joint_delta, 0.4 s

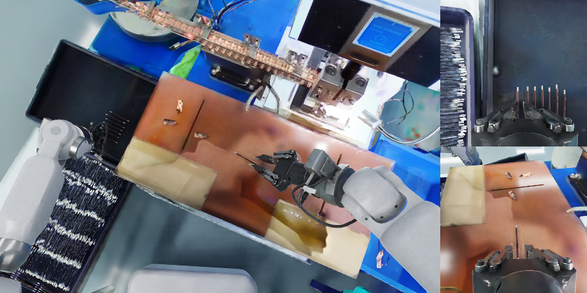R joints -129 -33 67 96 77 -4 -26, 528 -164 15, 33 62 -71, 89 -46 0, 18. L joints 20 -68 4 -45 -118 12 -56, 653 312 -253, 34 1 -94, 88 -36 31, 12. Camera 348 -90 771, 27 1 -96, 5 -100 0

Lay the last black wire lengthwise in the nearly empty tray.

R495504497499494509502500 L500500500500500500500499
